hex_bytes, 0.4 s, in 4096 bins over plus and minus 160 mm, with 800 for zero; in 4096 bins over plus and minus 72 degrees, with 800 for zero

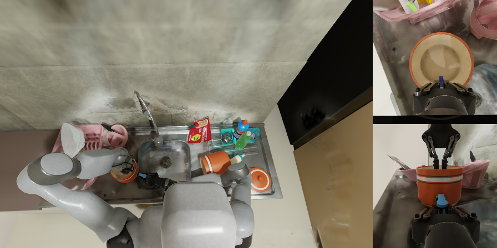R -288 1229 272, -92 23 32, 33 -2 94, 20. L -343 1162 291, -11 99 4, 34 0 94, 11. Camera 1378, 1 88 47, 100 -1 0

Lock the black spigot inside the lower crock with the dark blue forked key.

7FD806800800800800E9481A81B805800800800FFF
